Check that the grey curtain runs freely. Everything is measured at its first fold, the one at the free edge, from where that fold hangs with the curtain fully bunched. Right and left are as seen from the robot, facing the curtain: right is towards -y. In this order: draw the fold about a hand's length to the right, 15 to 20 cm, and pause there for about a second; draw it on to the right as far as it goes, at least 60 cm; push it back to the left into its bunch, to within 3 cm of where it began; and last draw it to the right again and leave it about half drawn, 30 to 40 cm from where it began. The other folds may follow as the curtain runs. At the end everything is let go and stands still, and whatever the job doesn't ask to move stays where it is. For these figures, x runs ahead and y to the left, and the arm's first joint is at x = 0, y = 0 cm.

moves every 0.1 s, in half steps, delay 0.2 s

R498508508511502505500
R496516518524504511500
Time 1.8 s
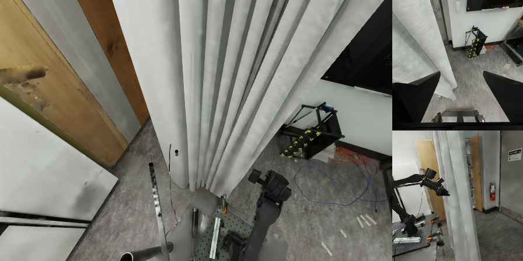C560 R593712303542563565583501444086

R496516518524506511500
R494514517524504511500
R496514518525504512500
R497514516521502512500
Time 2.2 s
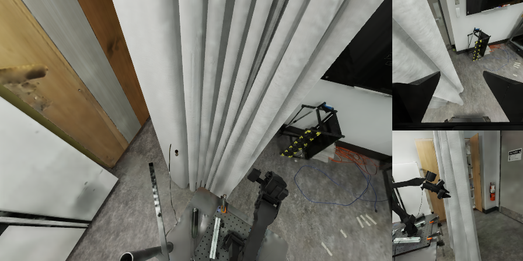C560 R592715306541557571581514443086

R496512518523502513500
R495516520525502513500
R496516518524502511500
R497516516523500513500
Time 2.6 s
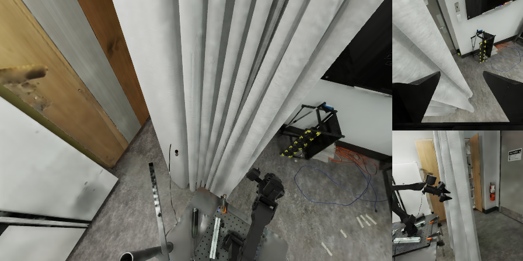C560 R591719310538549579578529444086

R495516520525498513500
R495514520523500513500
R495516520522500514500
R495518520524498515500
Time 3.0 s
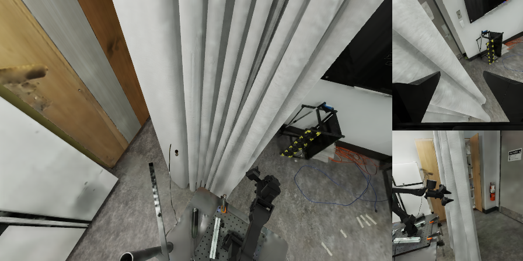C560 R590722314534539586574545450086

R496518518522496514500
R496514518520496514500
R497514516518496513500
R497516516517496510500
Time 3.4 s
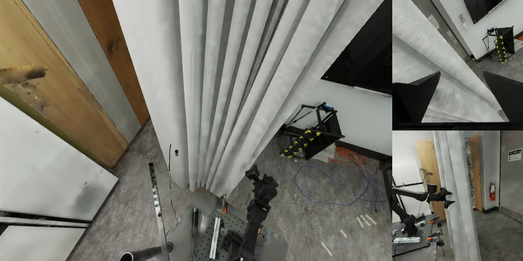C560 R589726317530529591569560459086

R496512514514496508500
R497508512514496508500
R497508512512496508500
R498510510512496508500
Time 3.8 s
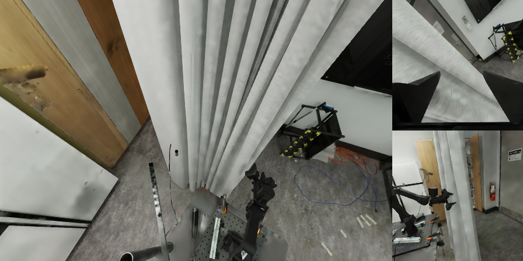C560 R589729320526521594565569467086

R498508510510496507500
R498506508510496507500
R498506508508496506500
R499504506506498505500
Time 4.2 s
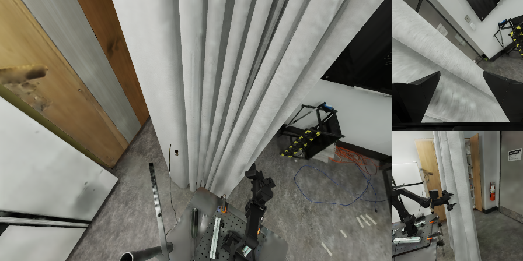C560 R588731323523515596562574474086

R499504506505498504500
R499504506505498504500
R499502506507498503500
R499506506507498503500
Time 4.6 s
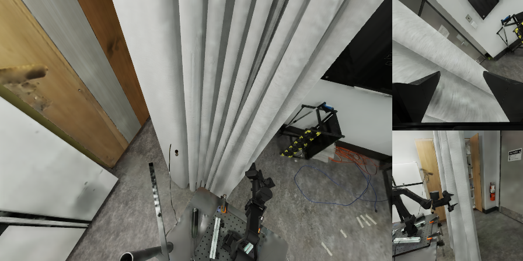C560 R588732324521512597559578478086

R499504506506496505500
R499504506505496504500
R499504506505498504500
R498504508507498503500
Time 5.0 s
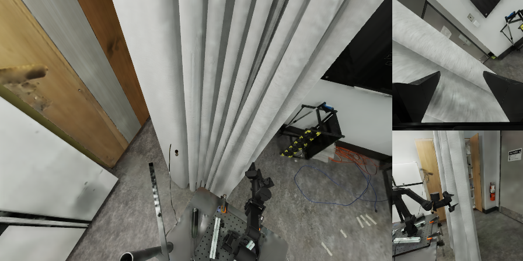C560 R587733325518508598557581483086

R499506506507498503500
R499506506506496505500
hold
hold
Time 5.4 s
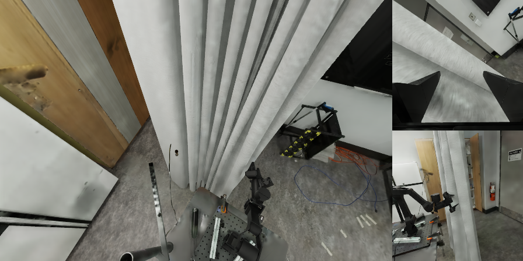C560 R587734326516504599555583487086

hold
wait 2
R504498511
R504498524
R506500529500498500500
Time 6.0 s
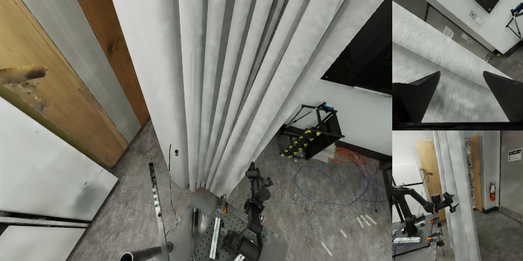C560 R587735327515504599553584489086

R506500529
R506500525501498498500
R503500523
R505498522500496500500
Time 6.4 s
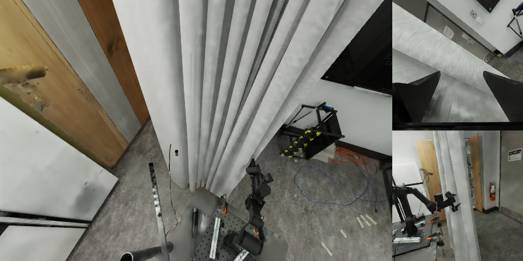C560 R588735332514504599554584489086

R502498514
R503498512501500503500
R503502512500500504500
R504502515499498506500
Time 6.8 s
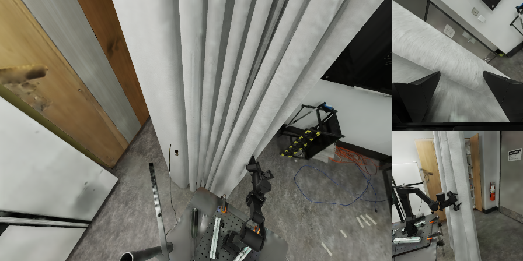C560 R589734336512504599554584490086

R503500512
R503500512500500504500
R503498512502500505500
R501498512
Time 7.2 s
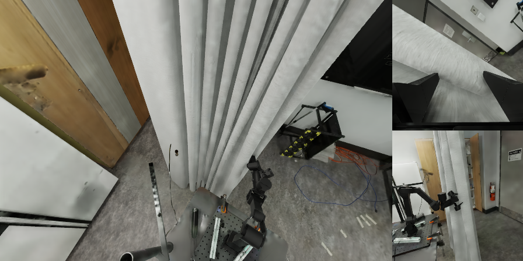C560 R589735339512504599552585491086

R501500507
R503500503500500504500
R505500504500500509500
R507500508501500512500
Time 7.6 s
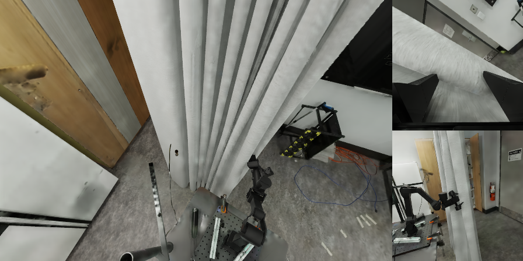C560 R589735341511504599549587491086

R507502508501500512500
R506500507501500512500
R506498505502500510500
R506498507502500510500
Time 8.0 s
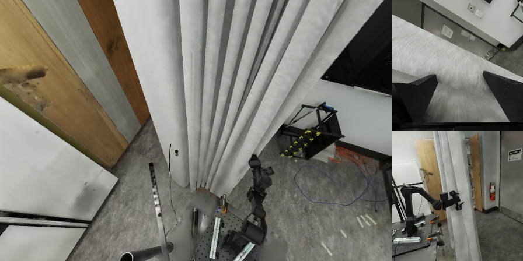C560 R591735342512504599543590492086

R505500504501500507500
R505500502501502512492
R507500503501502516492
R505500504501500512485
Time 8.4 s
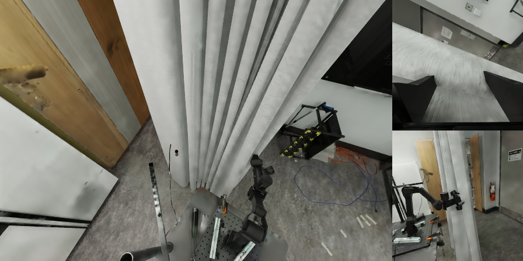C560 R591735343511504599537593492083

R501500503499500506485
R500500500499500502485
R498502499500500504485
R497502501500498504485
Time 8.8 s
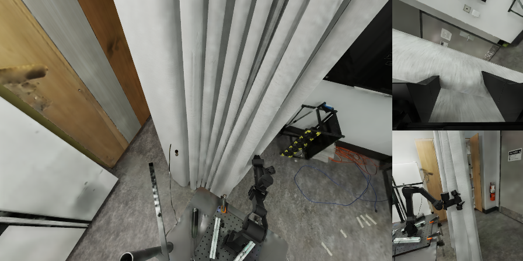C560 R593734343513503599534594492069

R496502500500498504485
R498498499501500503485
R497504501499500502492
R497502501499498502492
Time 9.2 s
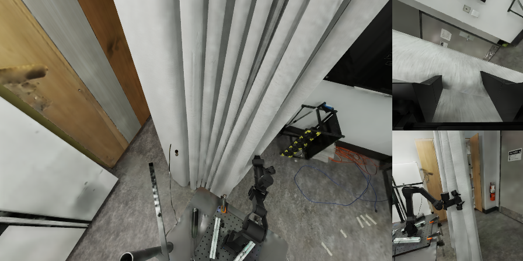C560 R593734343513504599533594492062

R497500501500498500492
hold
hold
R511500494500504500506
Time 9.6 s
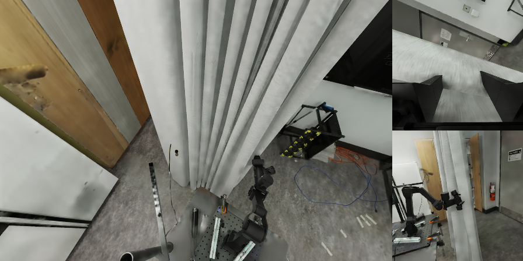C560 R593734343513504599533594492062

R521502488500506500500
R528502482500508500500
R532500482500510500500
R535500481500510500500
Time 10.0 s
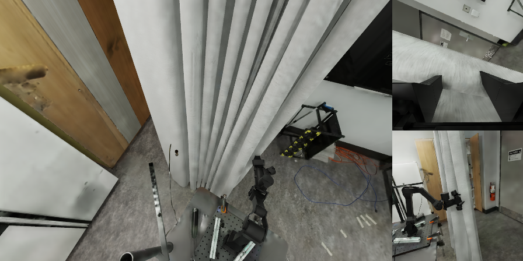C560 R594735342513504599533594492063

R535500481500510500500
R534498483500510500500
R526500487500508500500
R524496487500508500500
